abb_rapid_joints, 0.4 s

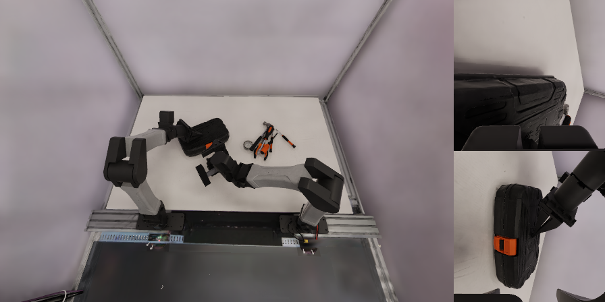R joints 65 100 57 13 27 -75, 297 62 132, 74 51 -45, 37 25 89, 74. L joints -4 103 57 -1 31 -62, 407 161 75, 56 -55 -62, 44 -43 79, 0. Camera -123 14 843, 49 1 -87, 2 -100 0
T_ROB_R: MoveAbsJ [65.3,100.1,56.9,13.1,27.2,-75.3], vmax, fine, tool0;
T_ROB_R: g_MoveTo 73.8;
T_ROB_L: MoveAbsJ [-3.5,102.7,57.0,-0.6,31.2,-61.8], vmax, fine, tool0;
T_ROB_L: g_MoveTo 0.2;

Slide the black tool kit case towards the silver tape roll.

T_ROB_R: MoveAbsJ [65.0,109.0,61.9,16.1,30.4,-73.3], vmax, fine, tool0;
T_ROB_L: MoveAbsJ [-3.6,100.9,56.4,-3.9,32.8,-59.2], vmax, fine, tool0;
T_ROB_L: g_MoveTo 2.8;
